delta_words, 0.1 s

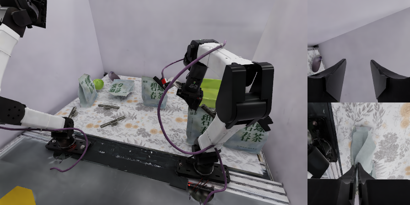R 162 386 498, -20 98 -3, 25 8 96, 1. L -450 39 701, -48 -7 87, 36 -92 13, 48. Camera 576, 0 57 82, 100 1 0

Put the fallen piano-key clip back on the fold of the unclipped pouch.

R left 4 up 4 away 19 tipaway 6 tipleft 1 close 1 L right 0 tipaway 0 open 1
